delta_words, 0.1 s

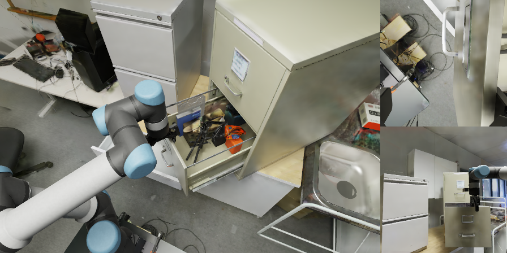R -111 689 409, 0 100 1, 89 0 46, 85. Camera 1105, 0 81 59, 100 1 0

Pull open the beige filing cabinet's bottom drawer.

R left 70 down 1 near 37 tipaway 0 open 1
